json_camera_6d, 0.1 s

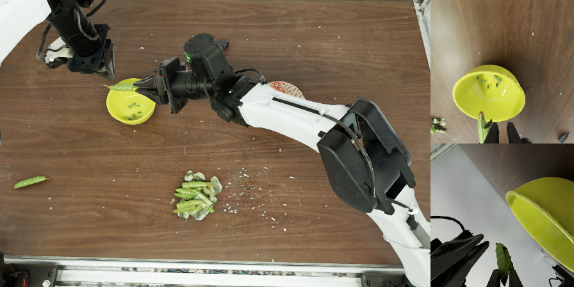R -159 -121 708, -93 -3 36, 16 86 49, 6. L -226 -150 707, 16 40 90, 5 -92 40, 6. Camera 726, -1 -36 -93
{"right": {"position": [-0.159, -0.121, 0.708], "rotation": [0.327, -0.513, 0.794, 0.159, 0.858, 0.489], "gripper": 0.006}, "left": {"position": [-0.226, -0.150, 0.707], "rotation": [-0.986, 0.015, 0.168, 0.054, -0.916, 0.397], "gripper": 0.006}}

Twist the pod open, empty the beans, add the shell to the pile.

{"right": {"position": [-0.160, -0.114, 0.717], "rotation": [0.326, -0.504, 0.799, 0.171, 0.863, 0.475], "gripper": 0.004}, "left": {"position": [-0.226, -0.149, 0.710], "rotation": [-0.986, 0.014, 0.164, 0.054, -0.913, 0.405], "gripper": 0.006}}
